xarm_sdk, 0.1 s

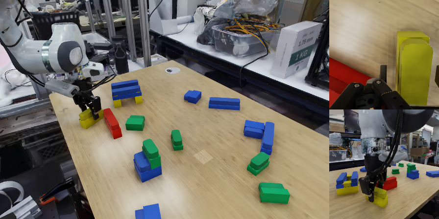R 341 369 36, -1 -1 -100, -39 92 0, 60. Camera 222 -383 512, 44 71 -56, 83 -55 -5
arm.set_servo_cartesian([341.2, 368.6, 36.4, -179.9, -0.6, -156.8])
arm.set_gripper_position(581)

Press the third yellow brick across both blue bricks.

arm.set_servo_cartesian([343.5, 369.2, 36.7, -180.0, -0.2, -157.1])
arm.set_gripper_position(546)
